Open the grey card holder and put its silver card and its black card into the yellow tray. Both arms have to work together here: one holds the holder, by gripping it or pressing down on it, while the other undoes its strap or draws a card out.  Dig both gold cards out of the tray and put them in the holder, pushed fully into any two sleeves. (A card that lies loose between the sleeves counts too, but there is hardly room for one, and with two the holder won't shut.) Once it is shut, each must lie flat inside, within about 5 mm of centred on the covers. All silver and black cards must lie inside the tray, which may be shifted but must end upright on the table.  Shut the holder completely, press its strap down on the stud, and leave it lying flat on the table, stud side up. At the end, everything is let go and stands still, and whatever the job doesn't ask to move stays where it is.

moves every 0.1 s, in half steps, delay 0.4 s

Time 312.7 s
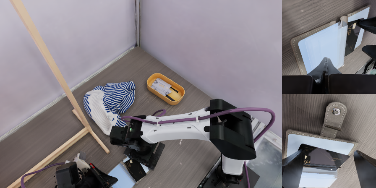C557 R504687289514599503587489452074 L477684275542574553556434549000

R499492514508504507500 L498514489493498504500
R498492513507504508500 L498514489492498502500
R496492509506502506500 L496514489492498502500
R499496505 L496514489492498502500
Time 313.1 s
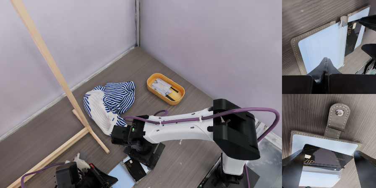C557 R503687290510599504586493449074 L477684275542574553556434549000

L496514489493498504500
L496514489493498504500
L496514489492498502500
L496512489492498502500
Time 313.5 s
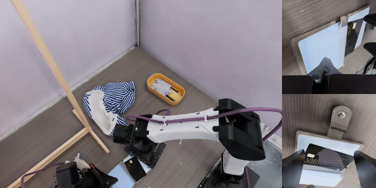C557 R503685292507600507585498448074 L477684275542574553556434549000

R501508497499502498500 L496514489492498502500
R501514497 L498514489493498504500
R501514497 L496514489493498504500
R499520498498504497500 L496514489492498502500
R499522498 L496514489492498502500
R499522498 L496514489493498504500
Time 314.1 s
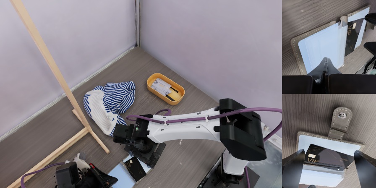C557 R503686292507599508585498447074 L477684275542574553556434549000

R501522497497502495500 L497512490493498504500
R502522496497502495500 L496514489492498502500
R504522495499502494500 L496514489492498502500
R504520495499502494500 L496512489492498502500
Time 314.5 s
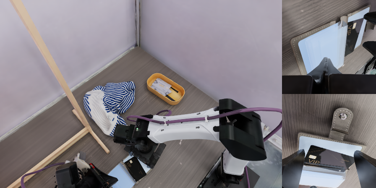C557 R502686292506600508584499446074 L477684275542574553556434549000

R505518497498500492500 L496514489492498502500
R504516495497500495500 L496512489493498504500
R502510496 L496512489493498504500
R502508496 L498514489492498502500
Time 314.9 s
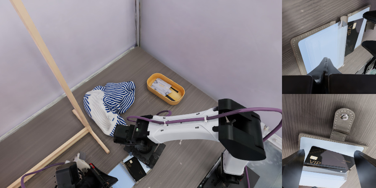C557 R502687292506600508584500445074 L477684275542574553556434549000

R502508496 L496514489493498504500
R502508496498498497495 L496514489492498502500
R502508496498498497495 L496514489493498504500
R502506496498498497490 L496514489493498504500
R504506495498498497490 L496514489492498502500
R506506494497498495490 L496514489492498502500
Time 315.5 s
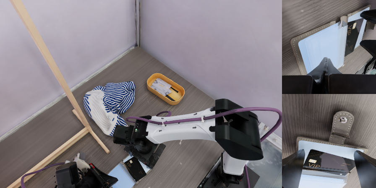C557 R502688292507599508583498445074 L477684275542574553556434549000

R507506496497498495490 L496512489493498504500
R507506496497498495492 L496514489493498504500
R509506495497498495494 L496512489493498504500
R509506495 L496514489492498502500
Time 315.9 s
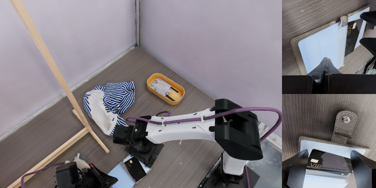C557 R502688293506599508583499445062 L477684275542574553556434549000

R509506495 L496514489492498502500
R509506495 L496514489492498502500
R508506493 L496514489493498504500
R508506493497498495500 L496514489493498504500
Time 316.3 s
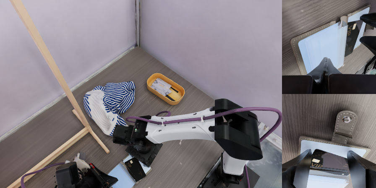C557 R502688293506599508583499445054 L477684275542574553556434549000

R509506495497498495500 L496514489493498504500
R509506495 L496514489492498502500
R509506495 L496514489492498502500
R509506495497498495500 L496514489492498502500
R509506495497498495500 L496514489493498504500
R509506495497498495500 L496514489493498504500
R508506493497498495500 L496514489492498502500
R508490493497498495500 L496514489492498502500
R508472493497498495500 L496512489493498504500
R497470495497468495500 L497514488492498502500
R488470495498436497500 L496514489493498504500
R474474494497408499500 L496514489493498504500
R470478496497392502500 L496514489493498504500
R468478497498386501505 L496514489493498504500
R467478496498380504505 L496514489492498502500
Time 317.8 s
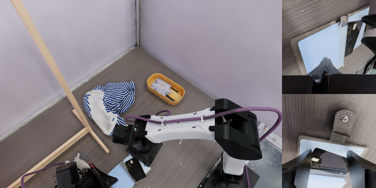C557 R501687293508599508587497451053 L477684275542574553556434549000

R465478495498380504506 L496514489492498502500
R466478494498380504500 L496514489493498504500
R473482493498410504500 L496514489493498504500
R482486492499440505500 L496514489492498502500
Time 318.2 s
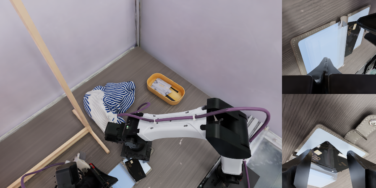C557 R497686293504600509600496495057 L477684275542574553556434549000

R489486493499466505500 L496514489492498502500
R487484494497480506500 L496512489493498504500
R484486493497486506500 L497512490493498504500
R483484491497490506500 L496514489492498502500
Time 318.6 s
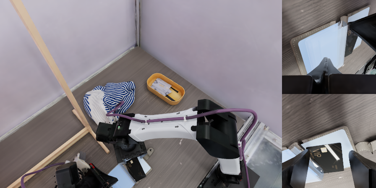C557 R494686293501600509593496535059 L477684275542574553556434549000

R483484491498492508500 L496514489492498502500
R483484491498492508500 L496514489493498504500
R483484494498494508500 L497514490493498504500
R484484496498496508500 L496512489493498504500
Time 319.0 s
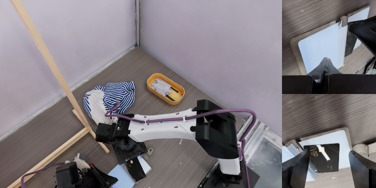C557 R495686293501600509590495543059 L477684275542574553556434549000

R487486498500498507500 L496514489493498504500
R493490500 L496514489492498502500
R497492499 L496514489493498504500
R498492501 L496512489493498504500
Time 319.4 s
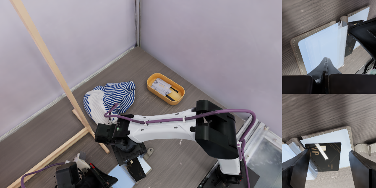C557 R494686293500600508589496545059 L477684275542574553556434549000

R498492501 L496514489492498502500
R498494501 L496514489492498502500
R498494501 L496514489493498504500
R500494500 L496512489493498504500
R501498502 L496514489492498502500
L496514489492498502500
L496514489493498504500
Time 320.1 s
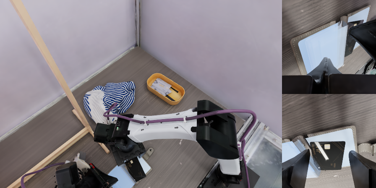C557 R493685292498600508589498546059 L477684275542574553556434549000

L496514489493498504500
L496514489493498504500
L496514489493498504500
L496512489493498504500
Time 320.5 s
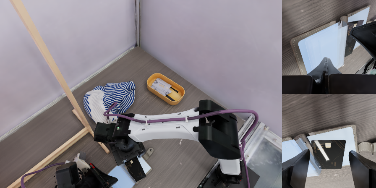C557 R492684292497600508589499546059 L477684275542574553556434549000

L496514489493498504500
L496514489493498504500
R502510499 L496512489493498504500
R502516499 L496512489493498504500
R503522498 L496514489492498502500
R505528497 L496514489492498502500
R508528498 L496514489493498504500
R507528496 L496514489493498504500
R507530496 L496514489492498502500
R509532495 L496514489492498502500
R509528495499500494500 L496514489493498504500
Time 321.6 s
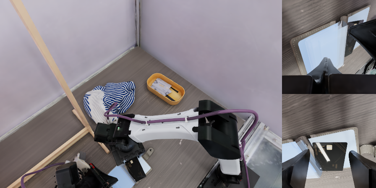C557 R492685292496600508589500546059 L477684275542574553556434549000

R509526495499500494500 L496514489493498504500
R510524494498500492500 L496514489492498502500
R511524496498500492500 L496514489492498502500
R513524495498500492500 L496514489493498504500
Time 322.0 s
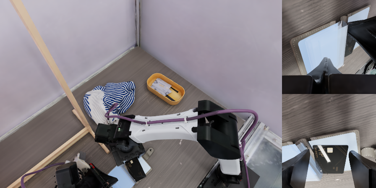C557 R492686292495600508589501546059 L477684275542574553556434549000

R510524494498500492500 L498514489493498504500
R510522494498500492500 L496514489493498504500
R509518495499500494500 L496514489493498504500
R505510497 L496514489492498502500
R505510497 L496514489492498502500
R505510497500500496494 L496512489493498504500
R505510497500500496494 L496514489493498504500
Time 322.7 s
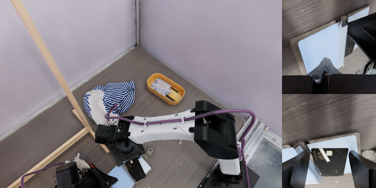C557 R492688292496600508589500546059 L477684275542574553556434549000

R505510497500500496489 L496514489493498504500
R504508495499500498491 L496514489493498504500
R502510496499502498492 L496514489492498502500
R502510496499502498493 L496514489492498502500
R505510497498500497504 L496514489493498504500
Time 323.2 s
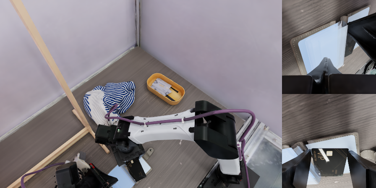C557 R492688292497600508589499546054 L477684275542574553556434549000

R505510497 L496514489493498504500
R505510497 L496514489492498502500
R504510495 L496514489493498504500
R502510496 L496514489493498504500
R502510496 L496514489492498502500
R502510496 L496512489493498504500
R502510496 L496514489493498504500
R502510496 L496514489493498504500
R502510496 L496514489492498502500
R502504496 L496512489493498504500
R502500496 L496514489493498504500
R504498502499494498500 L496514489493498504500
R507498508499488498500 L496514489493498504500
R508498514499482498500 L496514489493498504500
R510496517499474498500 L496514489493498504500
R511496524499468498500 L496514489492498502500
R513496523498464497500 L496514489493498504500
R515496522500472496500 L496514489493498504500
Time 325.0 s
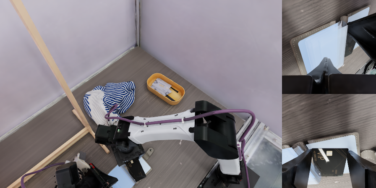C557 R492688292496600508588499547053 L477684275542574553556434549000

R513496518500480496500 L496514489493498504500
R511496519501488497500 L496514489493498504500
R510496517501494497500 L496514489493498504500
R508496518 L496514489493498504500
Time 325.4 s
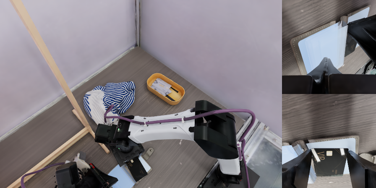C557 R492688293495600507581500559053 L477684275542574553556434549000

R508496518 L496514489493498504500
R507496517 L496514489493498504500
R504496511 L496514489493498504500
R500496504 L496514489493498504500
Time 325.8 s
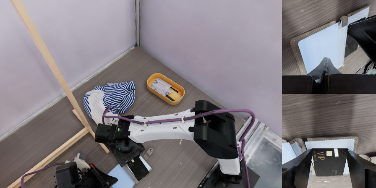C557 R493688293495600506579500562053 L477684275542574553556434549000

R498496501 L496514489492498502500
R498496501 L496514489493498504500
R498496501 L496514489493498504500
R498496501 L496514489492498502500
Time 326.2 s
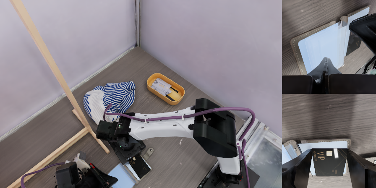C557 R494688295496600506578499562053 L477684275542574553556434549000

R498496501 L496512489493498504500
R498496501 L496514489493498504500
R498496501 L496514489493498504500
R498496501 L496514489493498504500
R498496501 L496514489493498504500
R497496499 L496514489493498504500
R496496500 L496514489493498504500
R496496500 L496514489493498504500
R496496500 L496512489493498504500
R495498499 L496514489493498504500
R495498499 L496514489493498504500
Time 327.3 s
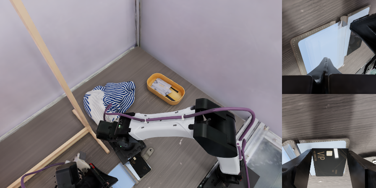C557 R494688295497600506578498562053 L477684275542574553556434549000

R495498499 L496512489493498504500
R495476499 L496514489493498504500
R495454499 L496514489493498504500
R512422521 L496514489493498504500
R533398541 L496512489493498504500
R556388569501498502500 L496514489492498502500
R568386590502494503500 L496514489493498504500
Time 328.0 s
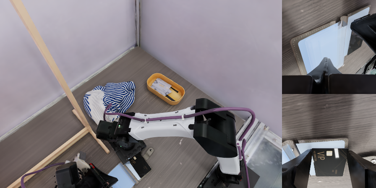C557 R494687296497600507578498562053 L477684275542574553556434549000

R565416592503488505500 L496514489493498504500
R559448586502482503500 L496512489493498504500
R552470578504476502500 L496512489493498504500
R535482556502478503500 L496514489492498502500
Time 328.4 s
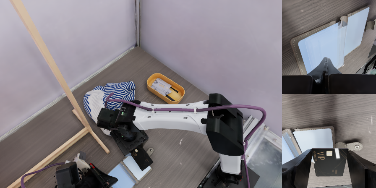C557 R497676303496600508580498561053 L477684275542574553556434549000

R530482556504478507500 L496514489493498504500
R527480563505478509500 L496514489493498504500
R531478577507478512500 L496514489493498504500
R524480565505482513500 L496514489493498504500
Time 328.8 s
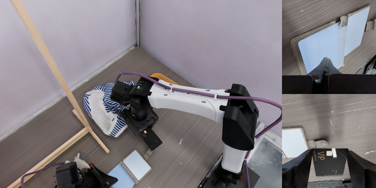C557 R506668317495599510578498563053 L477684275542574553556434549000

R518478568506480515500 L496514489492498502500
R510478570507476517500 L496514489492498502500
R511478584507476517500 L496514489493498504500
R504478571507480517500 L496514489493498504500
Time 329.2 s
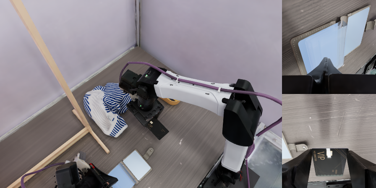C557 R512668327496599511574496567053 L477684275542574553556433549000

R502484575505484516500 L496514489493498504500
R499496574502486511500 L496514489493498504500
R499502586499488510500 L496514489492498502500
R501508569497490506500 L496514489493498504500
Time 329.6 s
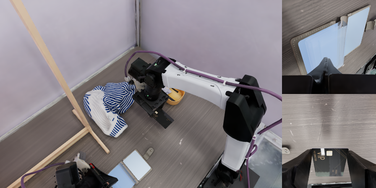C557 R517666338493599513570496571053 L477684275542574553556433549000

R503510565496492505500 L496514489493498504500
R500508564496490505500 L496514489493498504500
R498504580497490506500 L496512489493498504500
R500506567497492506500 L496514489493498504500
